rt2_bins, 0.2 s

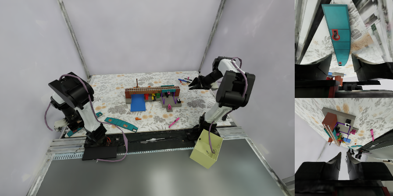R 240 -270 199, 31 46 -83, -94 -1 -35, 18. L 146 455 13, 0 -1 -100, 72 70 0, 73. Camera -381 67 707, 73 -6 -69, -8 -100 0

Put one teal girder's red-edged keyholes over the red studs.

0 128 128 128 128 128 128 200 128 128 128 128 128 128 155
